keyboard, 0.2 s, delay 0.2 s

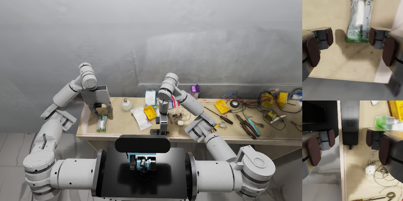R 54 1178 471, 1 100 1, 2 -1 100, 80. L -365 1165 586, 0 99 -11, -100 -1 -10, 89. Camera 1245, -2 86 51, 100 2 0

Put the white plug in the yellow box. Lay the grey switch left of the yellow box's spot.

R> d42 r3 w24 e4 z17 L> d53 r7 s16 i2 q10 z10
